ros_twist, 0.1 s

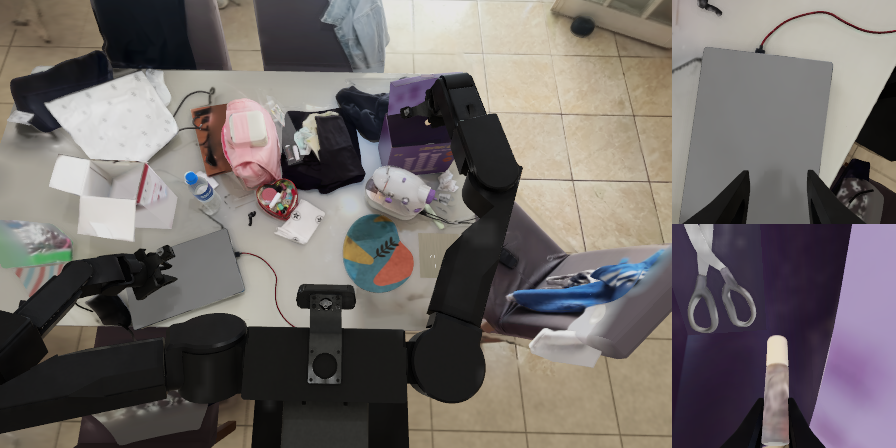R 663 -294 203, 31 -12 -94, 94 16 29, 15. L 195 396 211, 21 -38 -90, -87 -49 1, 33. Camera 2 -17 1172, 32 0 -95, 2 -100 0

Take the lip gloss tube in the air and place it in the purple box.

right_twist: {linear: {x: 0.012, y: 0.002, z: -0.108}, angular: {x: 0.00, y: -0.01, z: 0.06}}
right_gripper: {position: 0.010}
left_twist: {linear: {x: 0.000, y: 0.000, z: 0.000}, angular: {x: 0.00, y: 0.00, z: 0.00}}
left_gripper: {position: 0.034}
